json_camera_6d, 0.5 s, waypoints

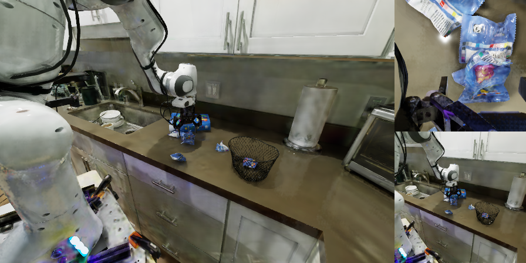R -51 13 864, -2 89 45, 96 -12 27, 87. Camera 448, 1 -89 -45
{"arm": {"position": [-0.051, 0.013, 0.864], "rotation": [-0.293, -0.432, 0.853, 0.956, -0.118, 0.269], "gripper": 0.087}}

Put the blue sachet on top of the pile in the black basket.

{"arm": {"position": [-0.051, 0.020, 0.868], "rotation": [-0.292, -0.434, 0.853, 0.956, -0.118, 0.267], "gripper": 0.034}}
